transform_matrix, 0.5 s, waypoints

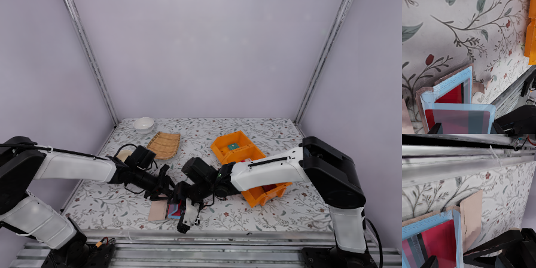R 151 110 73, 0 70 -71, 0 71 70, 52. L 197 131 62, 0 -72 -70, 2 -70 72, 43. Camera -169 8 666, 77 2 -64, 2 -100 -1
right matrix: -1.000 0.002 0.004 0.151 0.004 0.711 0.704 0.110 -0.001 0.704 -0.711 0.073; gripper: 0.052
left matrix: 1.000 0.019 -0.003 0.197 0.011 -0.698 -0.716 0.131 -0.016 0.716 -0.698 0.062; gripper: 0.043

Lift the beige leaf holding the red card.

right matrix: -1.000 0.006 0.000 0.149 0.004 0.720 0.694 0.106 0.004 0.694 -0.720 0.067; gripper: 0.039
left gripper: 0.037
